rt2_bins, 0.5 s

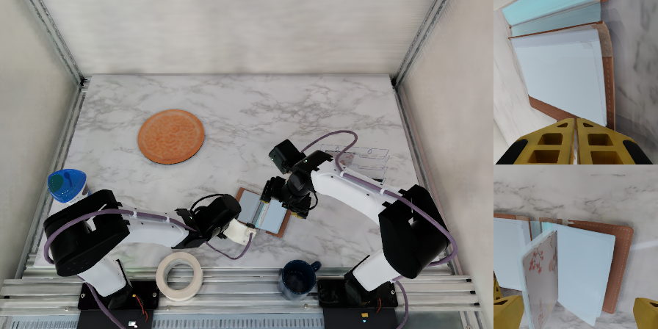R 219 -114 64, 5 21 -98, -34 -91 -22, 74. L 225 18 18, 57 -36 -74, -60 43 -68, 0. Camera -164 -6 944, 51 -2 -86, -1 -100 1

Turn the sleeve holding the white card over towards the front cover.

0 124 118 126 128 128 128 49 128 128 128 128 128 128 255
